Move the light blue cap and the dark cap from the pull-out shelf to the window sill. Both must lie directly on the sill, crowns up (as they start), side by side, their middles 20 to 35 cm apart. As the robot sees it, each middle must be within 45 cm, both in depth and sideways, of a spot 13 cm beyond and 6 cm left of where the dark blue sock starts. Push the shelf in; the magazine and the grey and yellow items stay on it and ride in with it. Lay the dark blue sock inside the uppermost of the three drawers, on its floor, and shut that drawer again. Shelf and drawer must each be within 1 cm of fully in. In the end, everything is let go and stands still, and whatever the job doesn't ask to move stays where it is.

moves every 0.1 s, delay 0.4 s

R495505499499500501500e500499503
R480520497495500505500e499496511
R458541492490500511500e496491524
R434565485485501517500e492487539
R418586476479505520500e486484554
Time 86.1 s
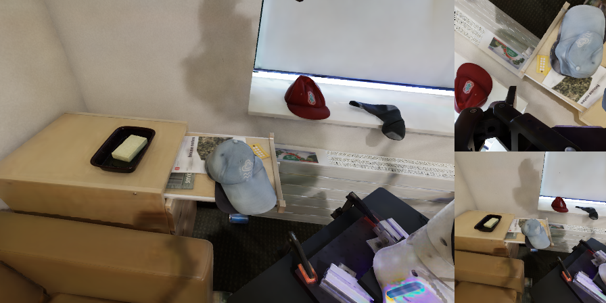C540 R541511366514597520412522457090e608453261

R411602467475510521500e478484564
R436576475481510515500e480488550
R441582471480515513500e472491552
R446588466479521511500e465495551
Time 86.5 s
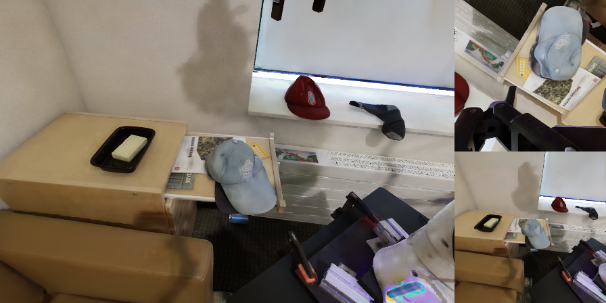C540 R530522363504599511411508455090e607451266

R451603459478528509500e455498554
R467616459481533503500e445503553
R488618466485535497500e439507547
R507609474490535492500e439511537
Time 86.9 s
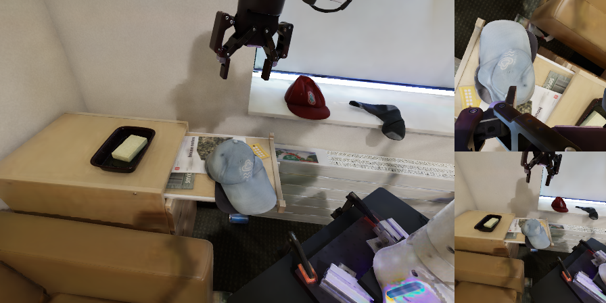C540 R509549353487599490407484465090e600448281

R520593484495532490500e445513527
R524571491498526490500e456512518
R519546496500519493500e469509510
R510523500501512496500e483505503
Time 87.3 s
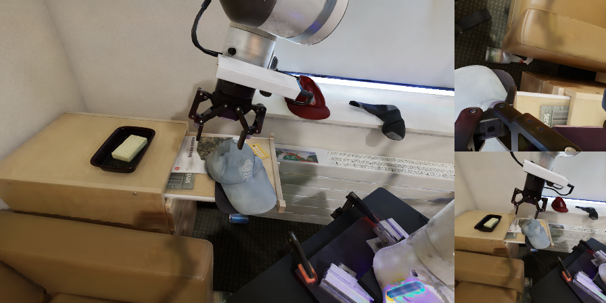C540 R500582340478595476403477499090e587448295

R503508503502507499500
R499500503502504500500
R498498502501503501500
R499498502
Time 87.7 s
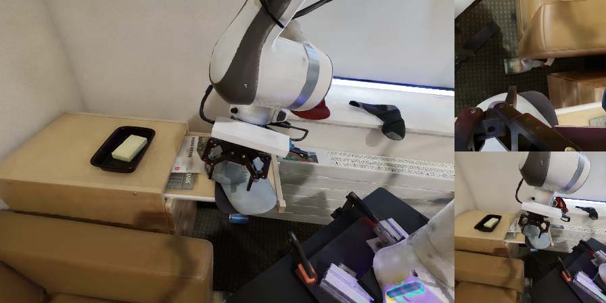C540 R507604336482596478403487523090e574451302

R499498502
R499498501
hold
hold
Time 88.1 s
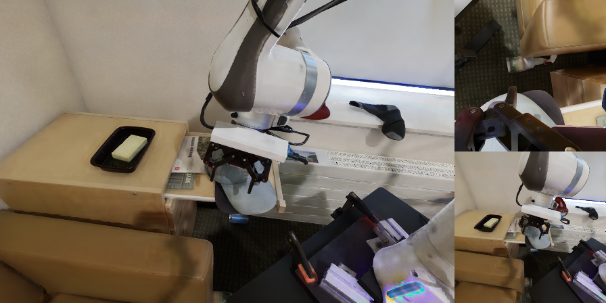C540 R508605337482596479404488525090e572452302

hold
hold
hold
R500514499500500500477
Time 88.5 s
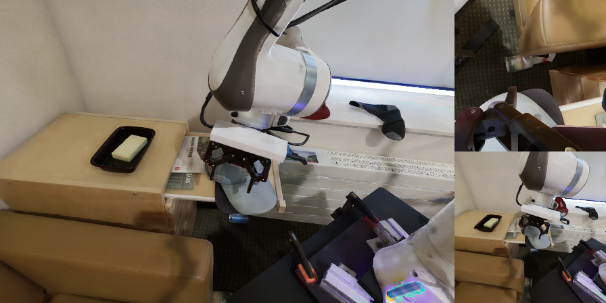C540 R507605337481596480405487527090e572452302

R500529499500500500477
R500530500500499500479
R500542500501498498466
R497549501501497498476
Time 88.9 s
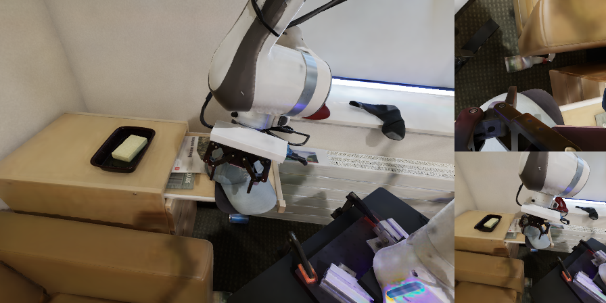C540 R507605337481596480405487528089e572452302

R494541502500497499477
R493546503500497499463
R492550505500497500472
R492542506500497500477
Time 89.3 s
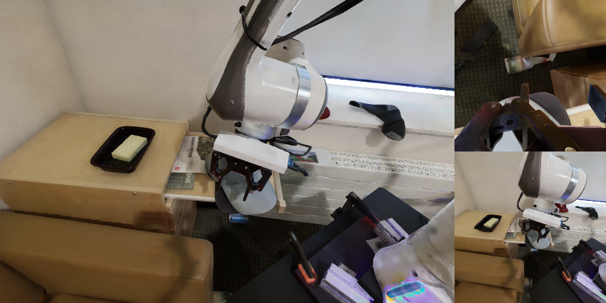C540 R509611336480596480406486530062e567454303

R493547506499497500464
R492550505499498500473
R492552504499498501483
R492553504499498501492
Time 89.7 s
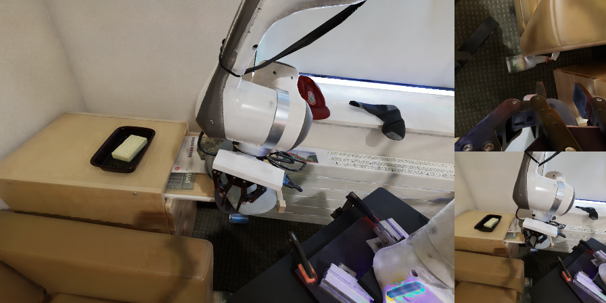C540 R509622335481596481405487529032e557460307

R492542511
R492529519
R491518525
R491511528
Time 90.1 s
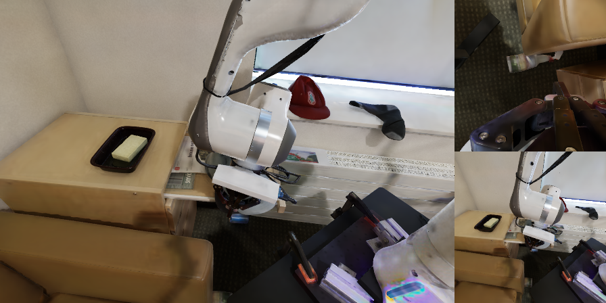C540 R509632335482596481405488529000e548467312

R493508528499497502500
R495508527498497501500
R487508516497498501500
R478507506497499501500
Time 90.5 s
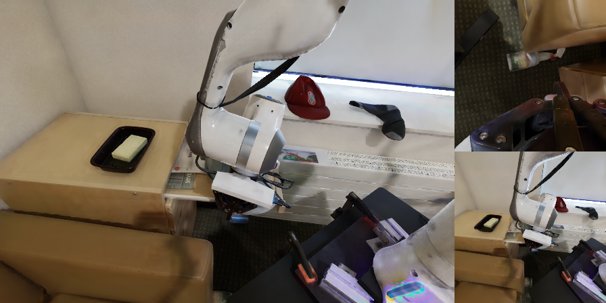C540 R509639340482597482405488529001e544473317

R471508507497499501500
R468509510496498500500
R470510519496498500500
R474511526497498499500
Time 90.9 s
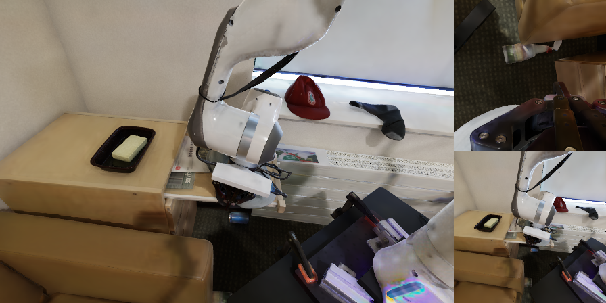C540 R508638347481597483405487528001e544474318

R480512530497498499500
R483513530497498499500
R495513518497497500500
R505513506498496501500
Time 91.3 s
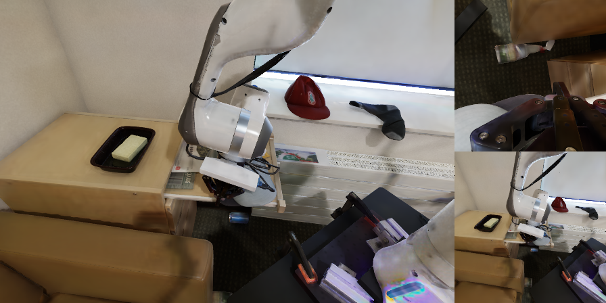C540 R500638351480597483405486528001e543475318

R514513495498495502500
R519511491498495503500
R522509489499495503500
R523507488500494504500
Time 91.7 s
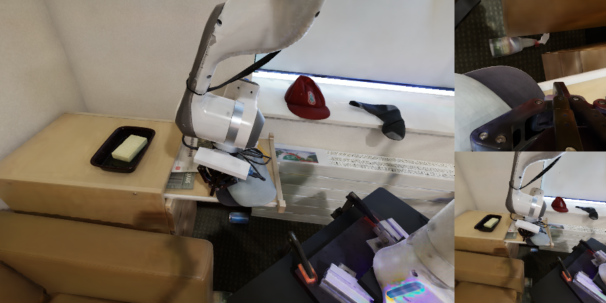C540 R496638359480597483405485528001e541478320

R522504488500494504500
R524503487500494504500
R531503488501494504500
R538504490501493504500
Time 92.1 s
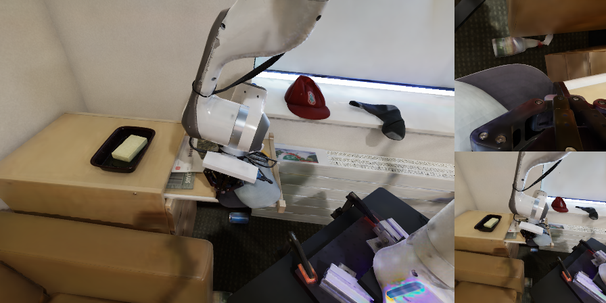C540 R501640357480596483404484525001e542478322

R544505492502493504500
R548506494502493503500
R549507497502493503500
R549508500502492502500
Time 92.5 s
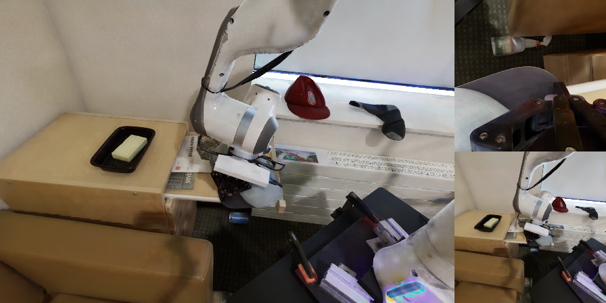C540 R506639355476596484404480521000e545476324

R552510503503492502500
R554511506503493502500
R547510510503493503500
R540509512502494503500
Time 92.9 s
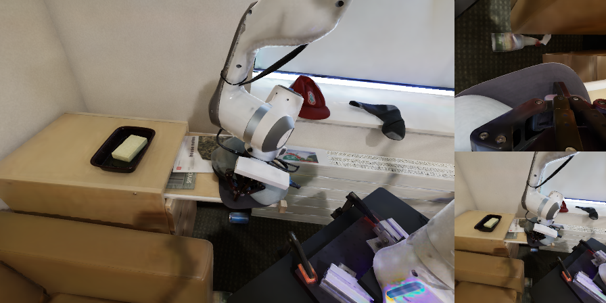C540 R515638355472595486405474516000e550473326

R534509513502494503500
R530509514502494503500
R528508515502494504500
R526508515502494504500
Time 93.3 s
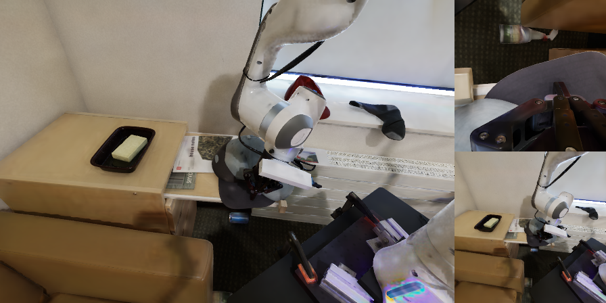C540 R529638357471595488404472509000e554472329

R515494509501496504500
R506481503500497503500
R500467498501497507500
R498455495502496510500
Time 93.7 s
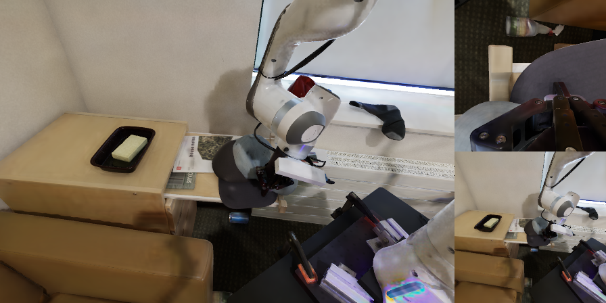C540 R538639361471595490404471504000e557471331

R507447498504497516500
R516444502506496521500
R525451512506498523514
R531460520506500523507
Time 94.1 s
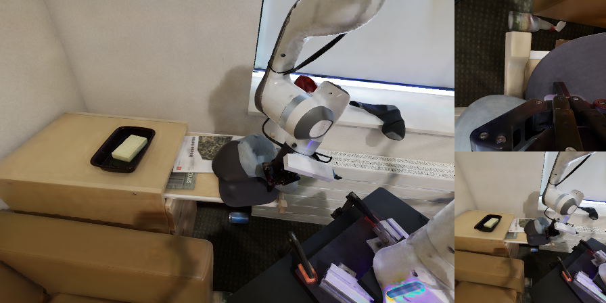C540 R541636364470595492404470502000e560470331

R526471520505500519505
R526481524503500516506
R525488526502500514511
R526493530501500514510
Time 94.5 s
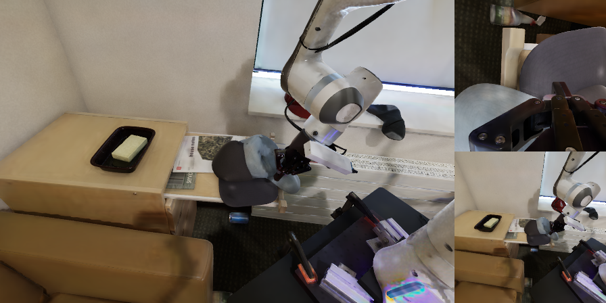C540 R546622365456590496410456501007e572459324

R529495536502501514515
R532498539501501514510
R532502538501501512508
R524505528500500509500
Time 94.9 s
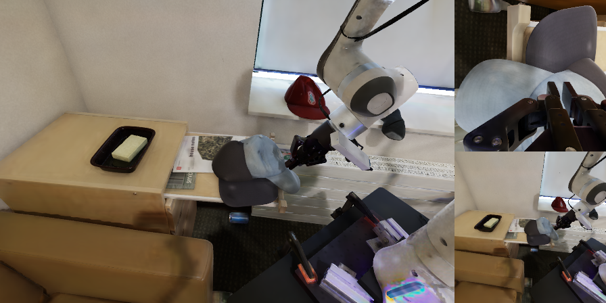C540 R555616372442582502418442503016e582457325

R520507524500499508510
R516507519500498507510
R515506518500497507508
R515505517500497506500
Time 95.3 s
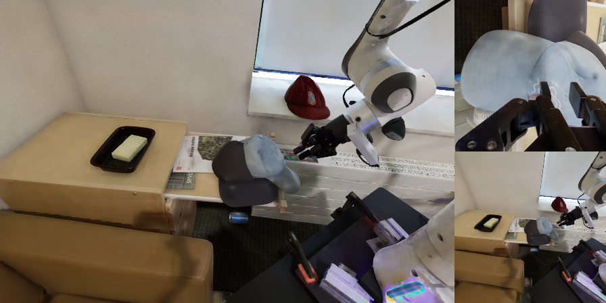C540 R564613382433574507426433506028e587458329

R514505515500497506500
R513505512500497505500
R511505510500497505500
R511505509500497505500
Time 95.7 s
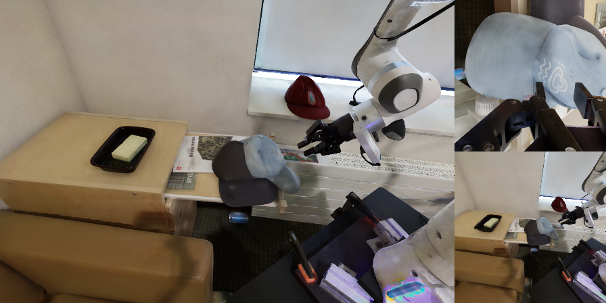C540 R568613387429570509430429508039e589461334

R510505508500497505500
R510505508500497504500
R508505505500497503500
R506505503500496503500
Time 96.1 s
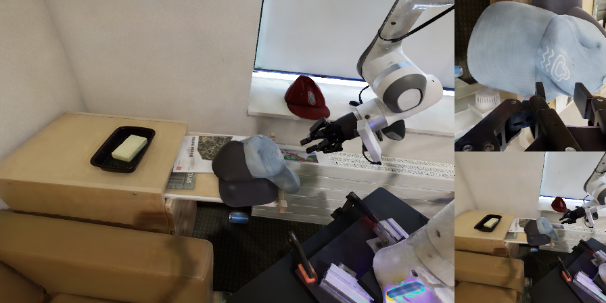C540 R571613391427567510433426508039e590463337

R504504501500496503500
R504504501500496502500
R504504501500496502500
R504504501500496502500
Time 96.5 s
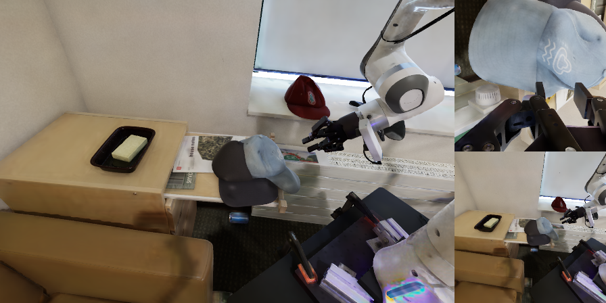C540 R572613393426566510435425509039e591464338

R504504501500497502500
R503504501
R501503500
R498502500
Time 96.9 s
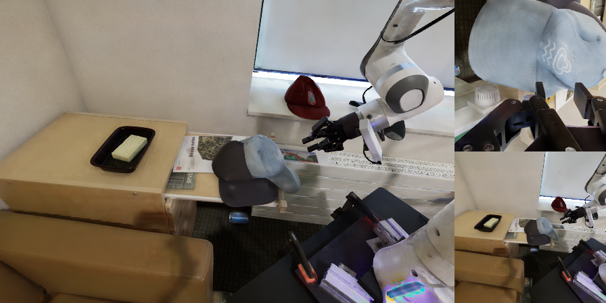C540 R573613393425565509435424509039e591465339

R497500500
R497498500
R498498500
hold
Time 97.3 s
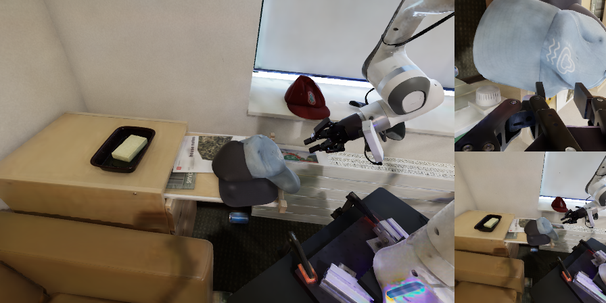C540 R574614393424564508436423507039e592466341

hold
hold
hold
hold
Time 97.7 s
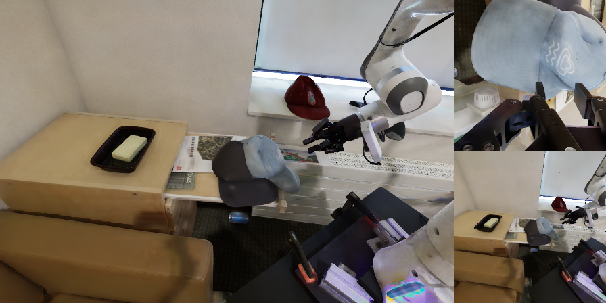C540 R574614393424564507436423507039e592467341

hold
hold
hold
hold
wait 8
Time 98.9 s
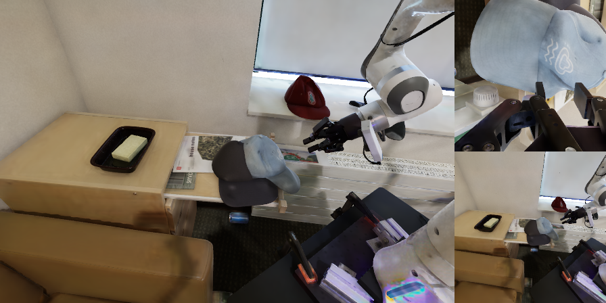C540 R573614393424564508436423507039e592466341

R504506501500496507500
R508512502500492513500
R513519503500488520500
R518528505500486523500
R519535505500485524505
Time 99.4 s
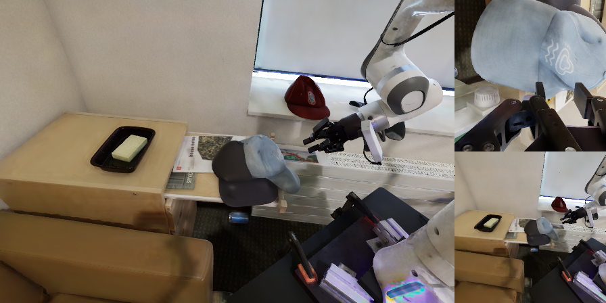C540 R573614393424564508436423507039e593467342

R516539504500485524505
R512542503500486523505
R509543502500487523500
R507545501500490521500
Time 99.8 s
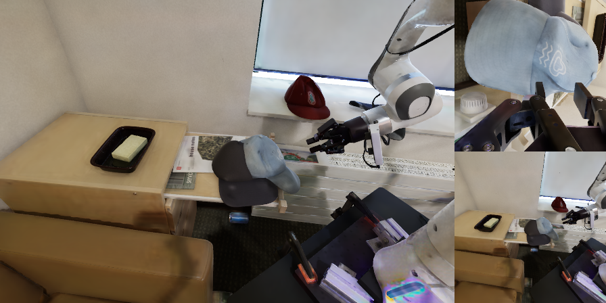C540 R576614393414551501449414503039e598474349

R506547499500493520500
R504547497500496518500
R503544495500498516500
R502538494501499514500
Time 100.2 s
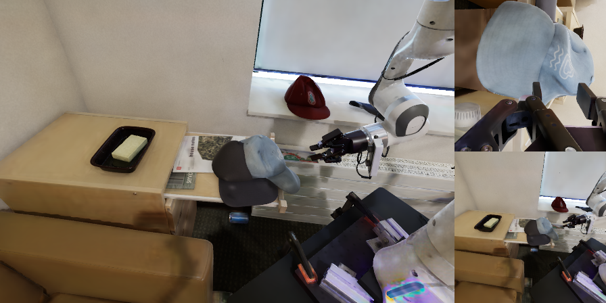C540 R580623394406533493467406499045e608493361

R501527495501499511500
R501522497501500509500
R500518498501500508500
R500517498502500508500
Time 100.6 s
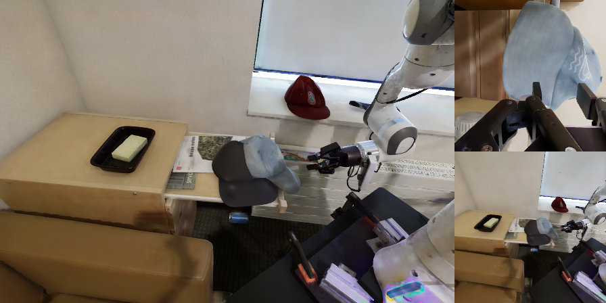C540 R581634393402519491481402500045e615511366

R499516497502500507500
R499516497502500507500
R500516496501501507500
R500515497501501507500
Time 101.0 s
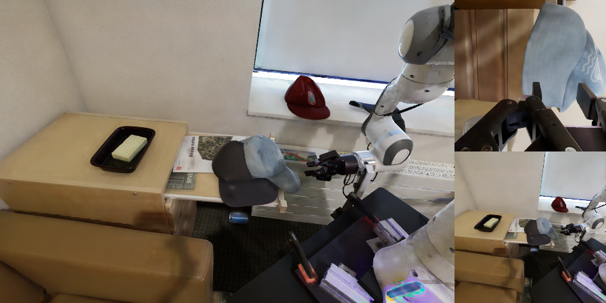C540 R581640393401514492486401501045e619520367

R500514497501501507500
R500511497501501506500
R499509498502501506500
R499507498502500505500
